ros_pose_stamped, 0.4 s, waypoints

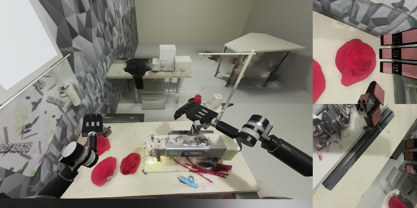R 590 -188 235, -9 87 -48, 93 -11 -36, 100, tips -32 87 165, 25 194 214, 19 220 190, 21 239 159. L 624 392 144, 64 -44 -63, -44 -88 17, 42, tips -22 -99 157, -31 -140 156, -36 -161 132, -36 -179 105. Base. Camera 107 0 883, 73 1 -68, 1 -100 -1
right_pose: {position: {x: 0.5899, y: -0.1876, z: 0.2354}, orientation: {x: -0.699, y: -0.500, z: -0.255, w: 0.443}}
right_gripper: {position: 0.1003}
right_thumb: {thumb_x: -0.0318, thumb_y: 0.0874, thumb_z: 0.1652}
right_index: {index_x: 0.0249, index_y: 0.1940, index_z: 0.2142}
right_middle: {middle_x: 0.0195, middle_y: 0.2196, middle_z: 0.1897}
right_ring: {ring_x: 0.0210, ring_y: 0.2394, ring_z: 0.1594}
left_pose: {position: {x: 0.6243, y: 0.3923, z: 0.1436}, orientation: {x: 0.887, y: -0.170, z: 0.393, w: 0.172}}
left_gripper: {position: 0.0419}
left_thumb: {thumb_x: -0.0223, thumb_y: -0.0986, thumb_z: 0.1569}
left_index: {index_x: -0.0306, index_y: -0.1395, index_z: 0.1559}
left_middle: {middle_x: -0.0363, middle_y: -0.1610, middle_z: 0.1323}
left_ring: {ring_x: -0.0356, ring_y: -0.1794, ring_z: 0.1053}
base: {forward: 0.0000, left: 0.0000, turn_left: 0.000}

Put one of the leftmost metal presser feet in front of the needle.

right_pose: {position: {x: 0.5843, y: -0.1886, z: 0.2391}, orientation: {x: -0.722, y: -0.473, z: -0.285, w: 0.416}}
right_gripper: {position: 0.0852}
right_thumb: {thumb_x: -0.0309, thumb_y: 0.0882, thumb_z: 0.1644}
right_index: {index_x: 0.0025, index_y: 0.1787, index_z: 0.2014}
right_middle: {middle_x: -0.0026, middle_y: 0.2040, middle_z: 0.1778}
right_ring: {ring_x: -0.0005, ring_y: 0.2240, ring_z: 0.1489}
left_pose: {position: {x: 0.6243, y: 0.3922, z: 0.1436}, orientation: {x: 0.887, y: -0.170, z: 0.393, w: 0.172}}
left_gripper: {position: 0.0416}
left_thumb: {thumb_x: -0.0228, thumb_y: -0.0984, thumb_z: 0.1571}
left_index: {index_x: -0.0305, index_y: -0.1396, index_z: 0.1560}
left_middle: {middle_x: -0.0362, middle_y: -0.1612, middle_z: 0.1324}
left_ring: {ring_x: -0.0358, ring_y: -0.1791, ring_z: 0.1051}
base: {forward: 0.0000, left: 0.0000, turn_left: -0.001}
